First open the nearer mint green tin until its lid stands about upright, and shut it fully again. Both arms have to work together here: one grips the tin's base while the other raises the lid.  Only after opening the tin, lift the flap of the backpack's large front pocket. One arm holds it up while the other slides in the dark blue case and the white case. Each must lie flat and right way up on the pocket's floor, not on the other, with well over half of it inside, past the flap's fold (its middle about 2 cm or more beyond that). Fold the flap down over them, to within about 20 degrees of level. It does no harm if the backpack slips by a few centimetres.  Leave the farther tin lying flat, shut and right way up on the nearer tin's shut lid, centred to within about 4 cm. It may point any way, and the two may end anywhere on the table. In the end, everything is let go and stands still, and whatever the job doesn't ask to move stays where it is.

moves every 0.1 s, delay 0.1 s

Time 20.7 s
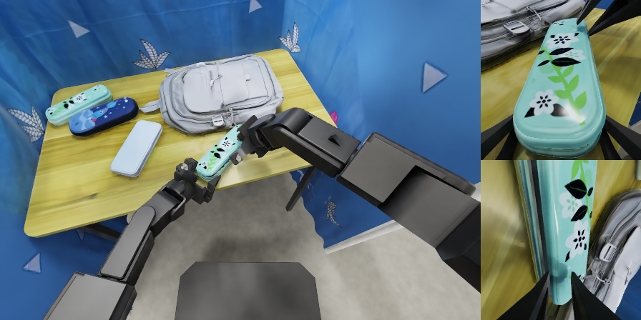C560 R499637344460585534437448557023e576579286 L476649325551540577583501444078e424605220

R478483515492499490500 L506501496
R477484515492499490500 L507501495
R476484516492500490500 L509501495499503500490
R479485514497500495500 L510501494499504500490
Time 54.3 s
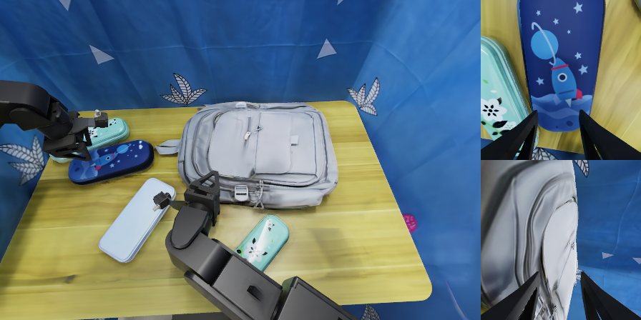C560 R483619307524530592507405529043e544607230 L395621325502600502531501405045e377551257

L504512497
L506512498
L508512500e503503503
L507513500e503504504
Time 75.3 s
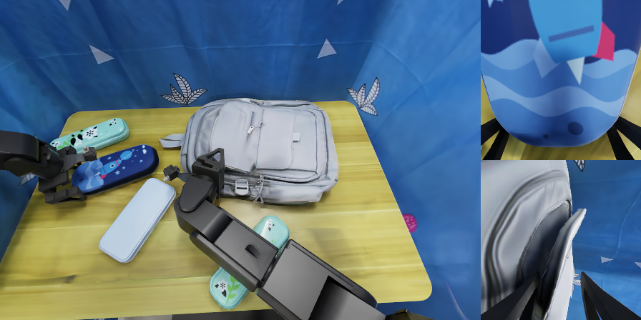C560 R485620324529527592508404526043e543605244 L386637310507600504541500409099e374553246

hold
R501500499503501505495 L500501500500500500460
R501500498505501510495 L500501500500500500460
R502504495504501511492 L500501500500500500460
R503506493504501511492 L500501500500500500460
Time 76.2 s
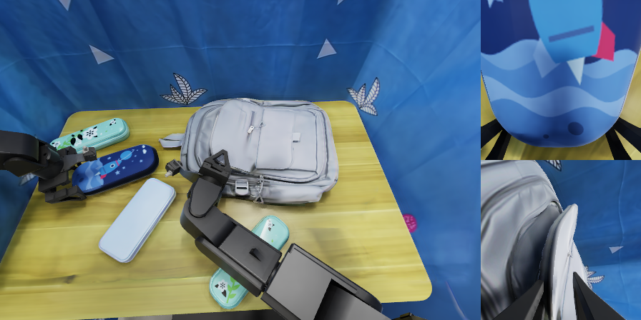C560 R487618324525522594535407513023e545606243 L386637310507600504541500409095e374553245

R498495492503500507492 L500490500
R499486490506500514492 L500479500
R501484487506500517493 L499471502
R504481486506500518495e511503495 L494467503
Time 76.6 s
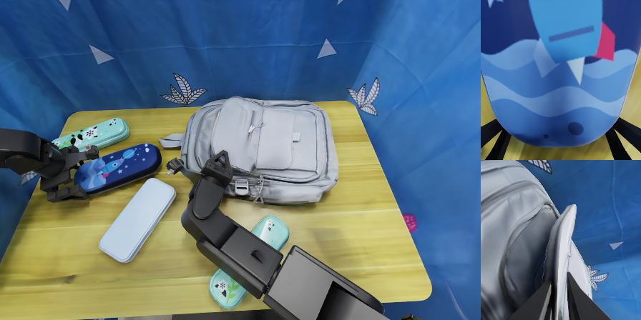C560 R488615322523519595548412506011e547606242 L390633310510599502541498409095e373552245

R506480488505500519495e513502499 L492465504
R506478490506499518495 L497466506502501501490
R506476493505499519495 L506468514502503500490
R506476492505499520495 L511471519503504499490
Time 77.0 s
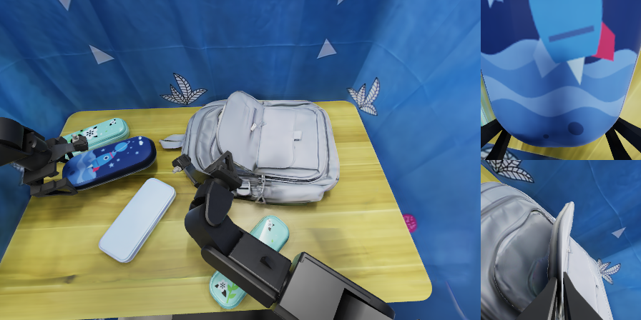C560 R491609320520519596568427501006e550607240 L390622311509600502540498408095e371547245

R507478490504499520495 L517480524503505499490
R507480490504499520506e513501499 L522490522501506499490
R509480491504499520500e514501502 L527496526501505497490
R507482491505497518500 L530500527501505496490
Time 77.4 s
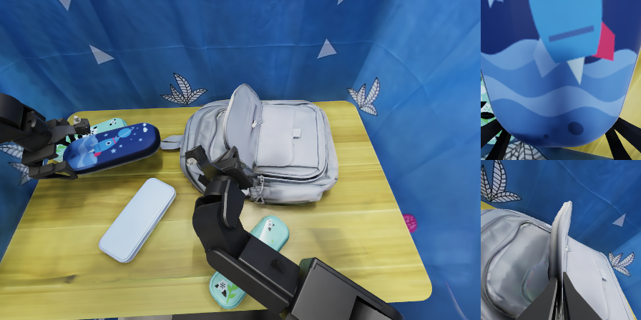C560 R496604318515520597586448497005e554607239 L397617319510599503533500406095e373547250

R508479493505498519500 L524500525501505497490
R508479492505498519500 L522499525501504498490
R509481492505498520500 L522499526501504499490
R509483491505497520500 L524499526501505498490
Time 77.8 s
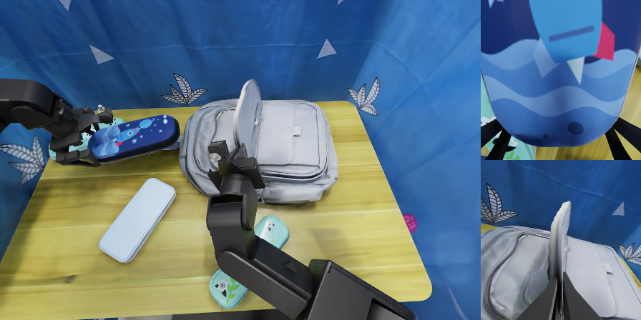C560 R501598318510518598596473495005e559607239 L407617327514599503526499403095e379552260

R509485491505497519500 L524499526501505498490
R509486491505498519500 L522499526501504499490
R509488491505498519500 L521500526501504499490
R509489490505497519500 L522499526501505498490e517496528
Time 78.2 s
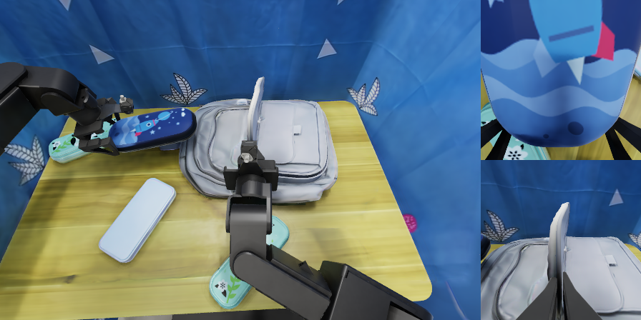C560 R507597317506515599600499494005e565606239 L417618336516599502518499402095e386554270

R509490490505497519500 L523499526501504498490e517493529
R509490490505498520500 L520498526501505500490
R509490491505498518500 L520499523500504499490
R509492491503499516500 L519499520500503498490
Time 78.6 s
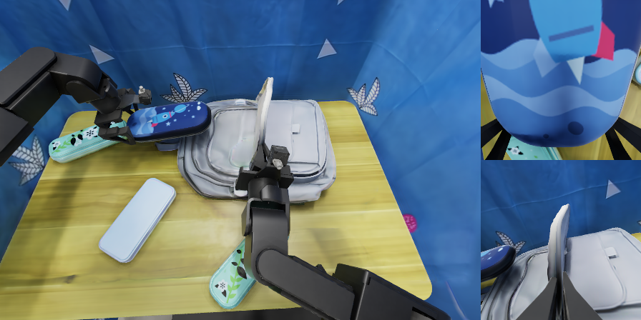C560 R510595316501510600597524497005e570606237 L427618345519598501511499401095e392553279

R510493493503499513500 L513499517501502499490
R507493494502500508500 L504497511e504488512
R506494494502500507500 L503497510500501500490e503485512
R504494495502499508500 L502496509
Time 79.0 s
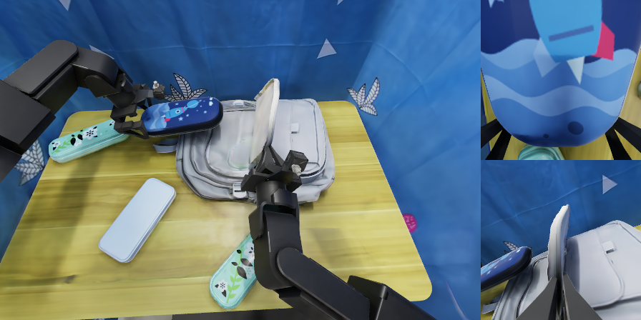C560 R513595315499507600593536498005e572606231 L434619349522598500506499400095e397553285

R506496495501500507500 L501497511
R505496494501500506500 L506498509501501499490
R505496494501500506500 L508498509e506489511
R505495494501500506500 L504496510e504486511
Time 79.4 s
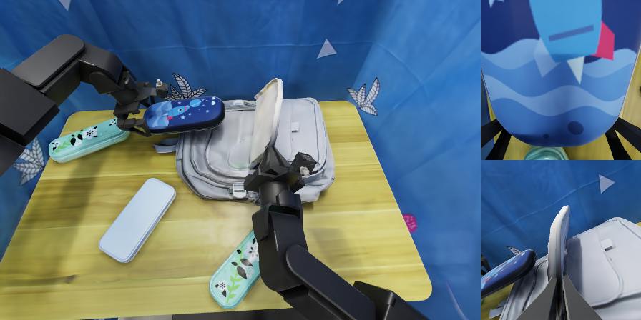C560 R514595315499506600590543498005e573606228 L435619351522597500505499400094e399550288

R504495495501499506500 L500495509501501502490
R504496495501499505500 L499497508
R503496495 L501497506
R501496495 L500497505
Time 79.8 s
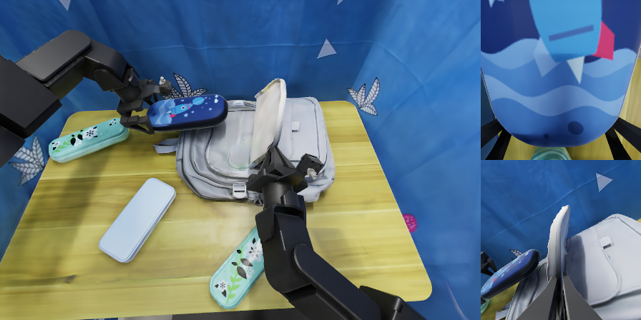C560 R515595315498506600588547499005e574606225 L436619353522598500504499400094e400548290

R501496495 L498496504
R501496495 L497496504
R501497496 L498496504
R500498498 L498497503
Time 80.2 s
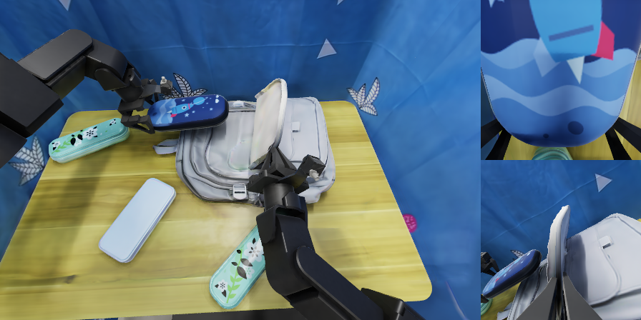C560 R516594314498506600588548499005e574606225 L436618353521598501504500400094e401548291

L498499501
hold
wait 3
L513505500500502507490
L526510501500503514490
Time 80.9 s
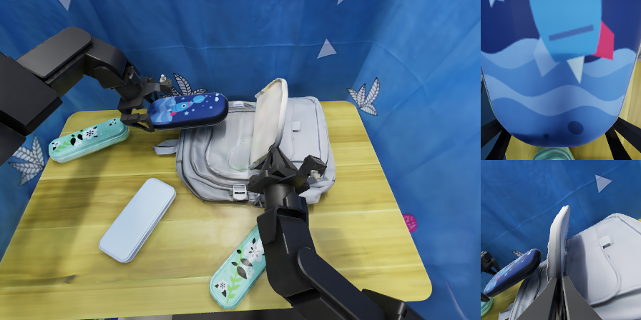C560 R516594313498505600587548499005e574606224 L434618354515599501506500400094e403548292

L545511501500507509490
L556509501499509503490
L538505501500506502490
L531504502500504501490
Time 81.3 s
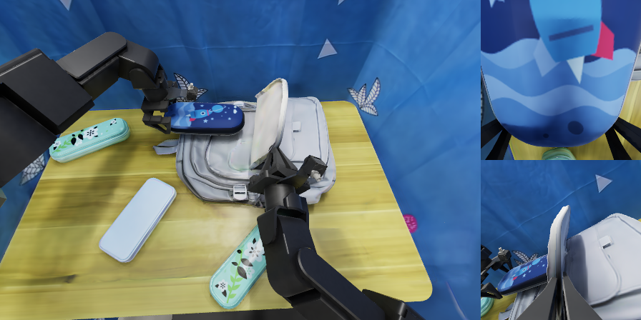C560 R516594313498505600588548499005e574606224 L451622355506600500498500400094e411550297

L533503503500504501490
L525502503
L533502502500503499490
L534502502500503499490e520499510
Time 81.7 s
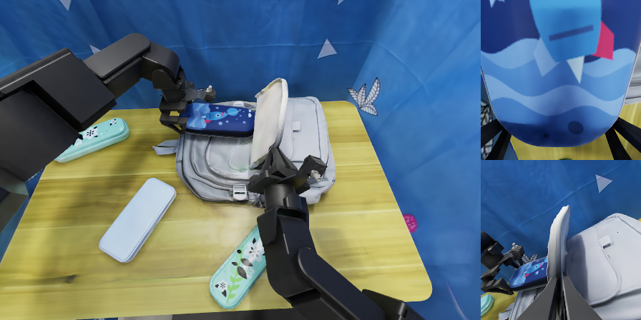C560 R516593313498505600588548500005e574606224 L459622356504600500495500400094e418551300

L537503501500503499490e522500511
L535502501500503500490
L526502499
L519503499
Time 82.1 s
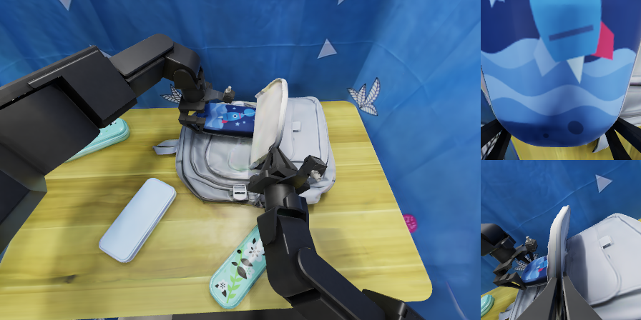C560 R516593313498505600588548500005e574606224 L471623356504600500492500400094e424551303

L516503499
L517504498500501499490
L516503497
L513503497
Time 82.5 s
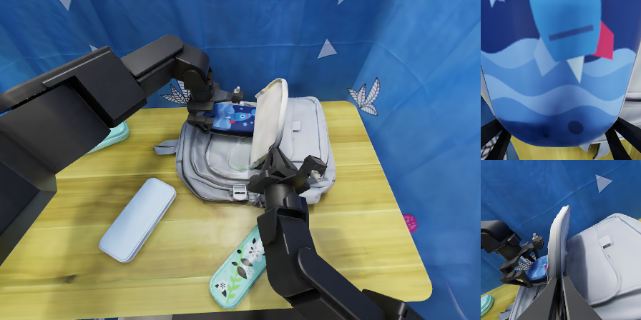C560 R516593313498505600588548500005e574606224 L476623356504600500492500400094e428552304

L510504497
L512505496
L513505496
L513505496
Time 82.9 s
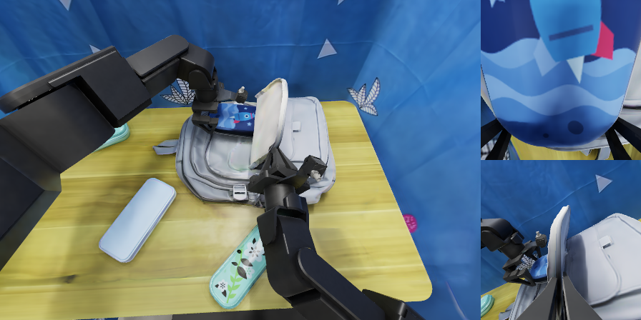C560 R516593313498505600588548500005e574606224 L478623356504600501492501400094e429552304

L511505496
L508505496
L505505496
L503505496
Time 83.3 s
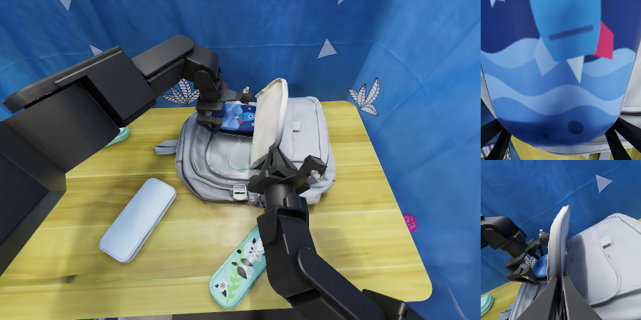C560 R516593313498505600588548500005e574606224 L480623356504600501491501400094e431552305

L503505496
L504505496
L503504496
L503503498
L502501499
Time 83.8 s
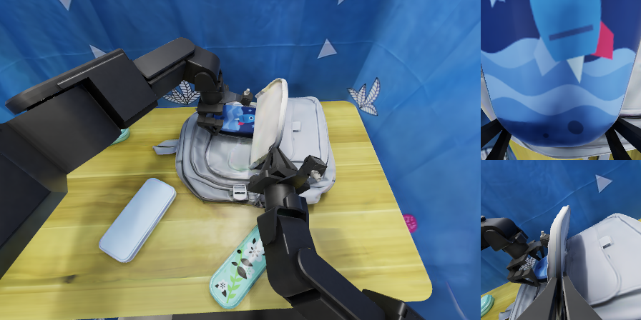C560 R516593313498505600588548500005e574606224 L481624355504600500491500400094e431553304

hold
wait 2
L500501500500500500514
L500501500500500500506
L500501500500500500506
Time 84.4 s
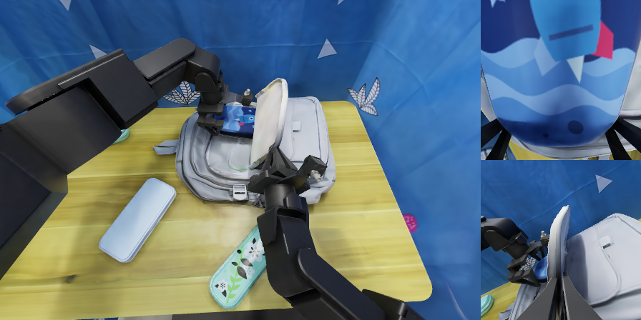C560 R516593313498505600588548500005e574606224 L481624355504600500491500400096e431553304

hold
hold
hold
hold
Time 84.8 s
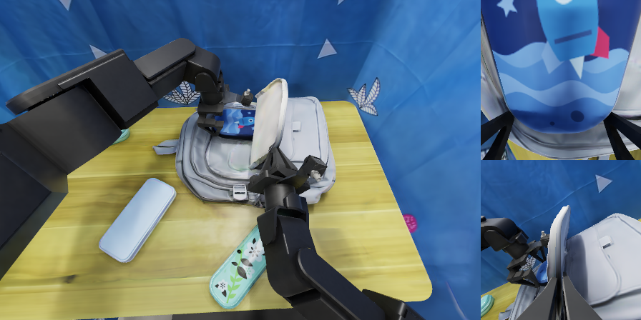C560 R516593313498505600588548500005e574606224 L481624355504600500491500400099e431553304

L509502499499500492500
L519504498498501484500
L519506497498500483500
L520506497497499482500
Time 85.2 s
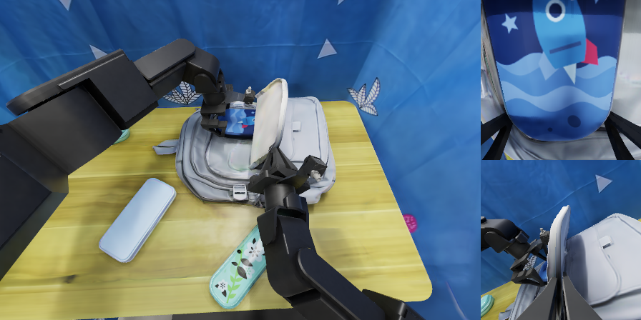C560 R516593313498505600588548500005e574606224 L489625355526596498490501401099e431554304

L521507496498500482500
L521507497497500482500
L517507496497500485500
L512506497498499489500
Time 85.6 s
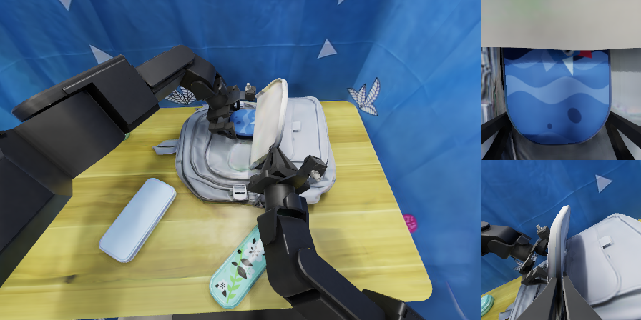C560 R516593313498505600588548500005e574606224 L497626354547588495489500401100e432555303

L497502499499499495500
L484498501
L471490504500497500500
L461485506501495500500
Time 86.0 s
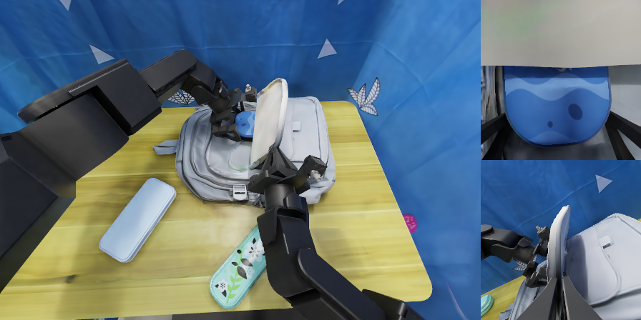C560 R516593313498505600588548500005e574606224 L497625352552585493489499401100e430556302

L459485507501494500500
L462486502500492500500
L468484497500491499500
L467483496502492499500
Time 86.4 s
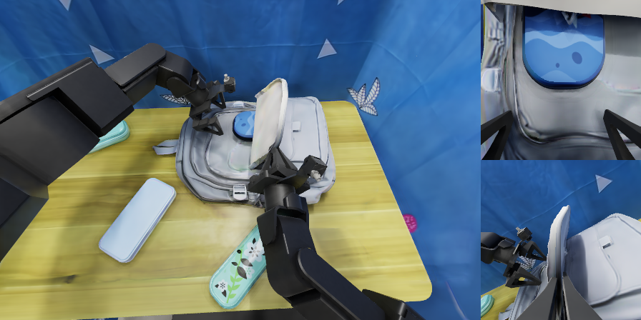C560 R516593313498505600588548500005e574606224 L484619353552585498499498400100e419555298

L470488499502494500500
L474492490502493500500
L477494479501490499500
L476497466501491498500
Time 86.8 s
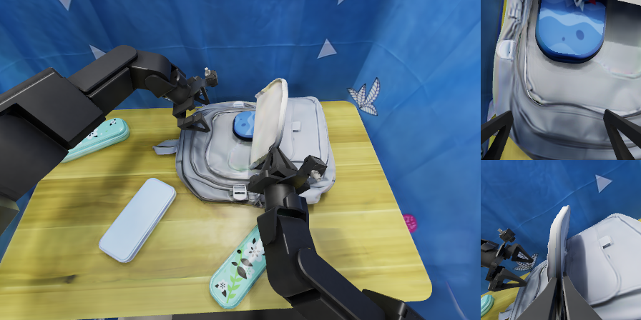C560 R516593313498505600588548500005e574606224 L474616348553585507514499401100e405557288

L476498478501494500500
L481495480502495499500
L485493478503492498500
L486498465502493498500
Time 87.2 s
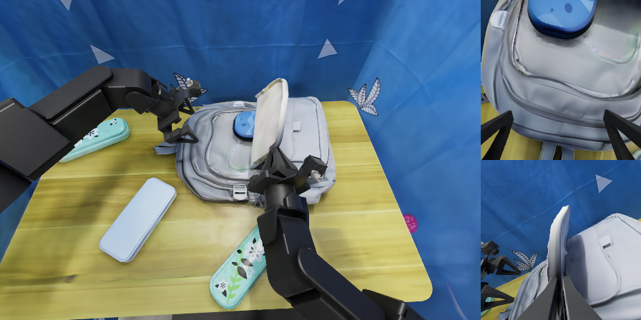C560 R516594313498505600588548499005e574606224 L468615342553584513523501403100e396560278

L481502472501495500500
L484496482502495499500
L489493487502494499500
L490497483501496499500
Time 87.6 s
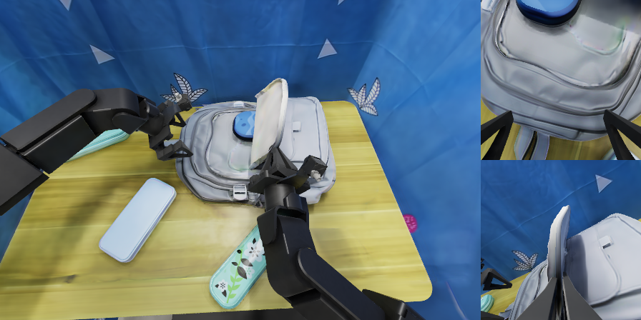C560 R516594313498505600588548499005e574606224 L463616333553583518532501405100e389562268

L488500484501497500500
L488498490501497500500
L491496493501497500500
L490498495501497501500
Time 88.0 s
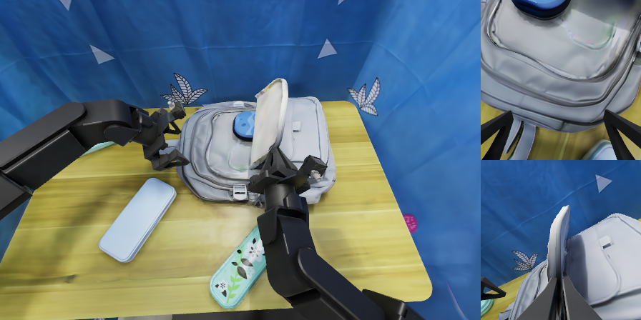C560 R516594313498505600588548499005e574606224 L460617328552583520536500407100e385562262

L491498493
L491498493501498501500
L490498494502497500500
L492498496
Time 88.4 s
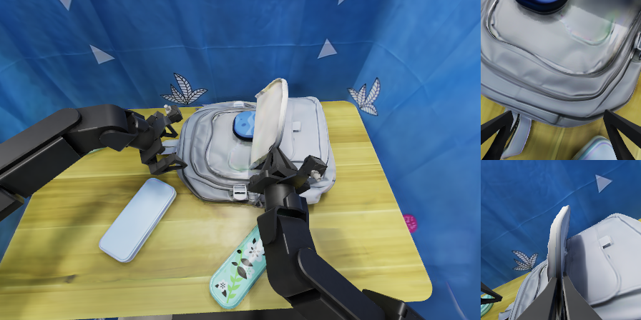C560 R516594313498505600588548499005e574606224 L459617325553582522538500408100e384562259

L492499498
L494498502
L494498502
L495499501
